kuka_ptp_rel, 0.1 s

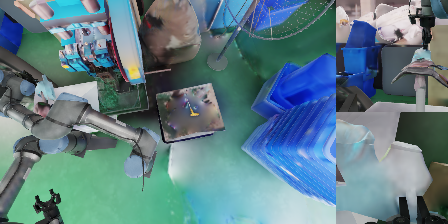R joints -8 -154 -41 -60 78 -53, 325 658 87, 25 22 -94, 70 63 34, 9. L joints 113 -146 -94 -129 73 182, -342 310 63, 76 63 15, 64 -77 0, 87. Camera 160 -364 1118, 19 6 -98, 27 -96 0

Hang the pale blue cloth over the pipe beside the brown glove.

R: PTP_REL {A1 -0.03, A2 -0.66, A3 0.19, A4 0.47, A5 0.01, A6 -0.03}
R: GRIP(0.0)
